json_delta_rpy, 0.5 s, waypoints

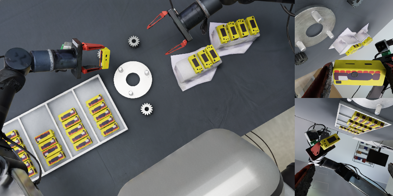R 453 -192 188, 5 92 -39, -95 -8 -31, 85. L 512 -16 157, -25 -82 -51, 54 -56 63, 60. Camera 217 8 919, 15 -10 -98, -55 -84 0

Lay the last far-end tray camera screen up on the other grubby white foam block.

{"right": {"position": {"x": 34.9, "y": 31.8, "z": 25.8}, "rotation": {"roll": 17.0, "pitch": -5.6, "yaw": 5.5}, "grip": 1.00}, "left": {"position": {"x": 7.8, "y": -36.9, "z": 34.8}, "rotation": {"roll": -16.9, "pitch": 12.1, "yaw": 7.2}, "grip": 0.54}}
